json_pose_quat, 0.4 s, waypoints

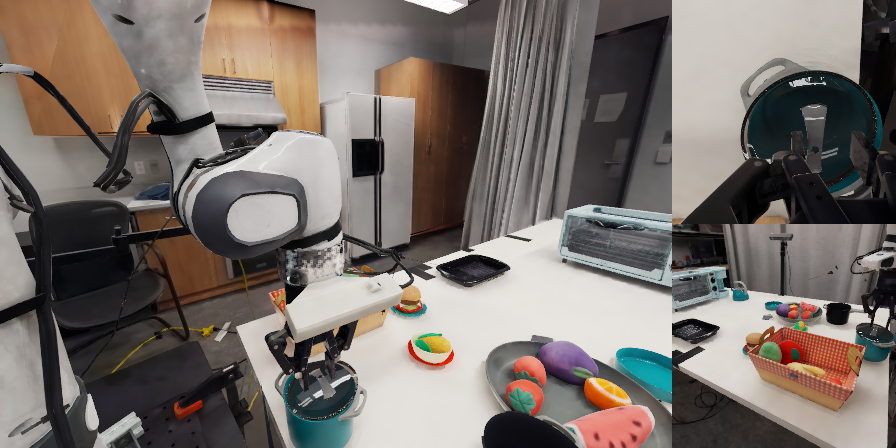R 301 -34 113, 0 0 -100, -98 18 0, 40. Camera 120 -323 440, 60 76 -26, 78 -63 -3
{"arm": {"position": [0.301, -0.034, 0.113], "rotation": [0.001, 0.641, -0.768, 0.001], "gripper": 0.040}}

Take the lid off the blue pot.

{"arm": {"position": [0.308, -0.031, 0.106], "rotation": [0.002, 0.633, -0.774, -0.002]}}
